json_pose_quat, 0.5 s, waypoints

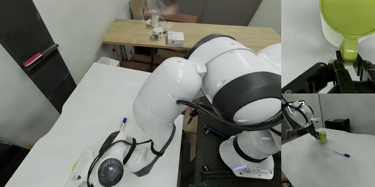R 599 252 73, 38 -3 -93, -1 -100 3, 18. Camera 373 317 830, 17 -60 -78, -96 -27 0
{"arm": {"position": [0.599, 0.252, 0.073], "rotation": [0.018, 0.981, -0.001, 0.192], "gripper": 0.018}}

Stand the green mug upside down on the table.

{"arm": {"position": [0.601, 0.262, 0.048], "rotation": [-0.001, 0.981, 0.000, 0.194], "gripper": 0.000}}
